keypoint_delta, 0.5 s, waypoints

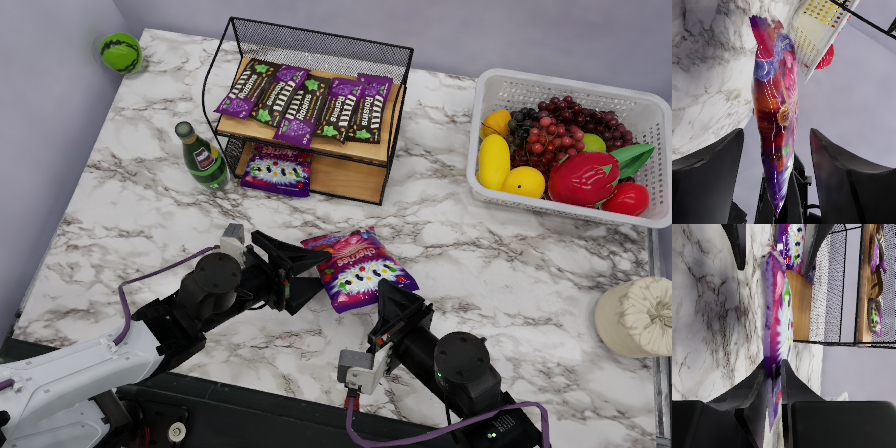R 62 642 119, -65 36 66, 2 -87 50, 10. L -34 666 160, 72 43 55, 9 -83 55, 55. Camera 779, -1 94 33, 100 1 0

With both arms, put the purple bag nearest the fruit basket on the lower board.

R460503492555458560559472543 L429433496524521464469531494
